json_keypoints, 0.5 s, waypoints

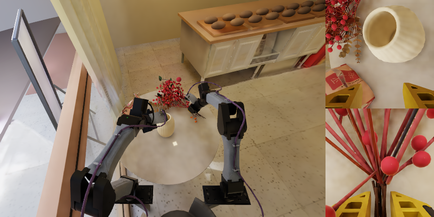R 513 -115 37, 31 40 -86, 78 -63 -1, 16. L 312 123 193, 56 -31 -77, -82 -29 -49, 37. Camera -121 50 820, 63 3 -77, 1 -100 -3
{"right": {"points": [476.2, -162.5, 140.7, 499.6, -103.6, 37.3, 527.4, -125.9, 37.0]}, "left": {"points": [244.3, 160.0, 285.1, 288.4, 115.0, 179.1, 335.4, 131.3, 207.1]}}

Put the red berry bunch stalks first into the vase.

{"right": {"points": [475.0, -162.6, 135.7, 503.1, -109.5, 31.4, 518.7, -122.0, 31.1]}, "left": {"points": [212.0, 208.8, 259.0, 249.9, 113.3, 183.9, 317.3, 156.6, 210.2]}}
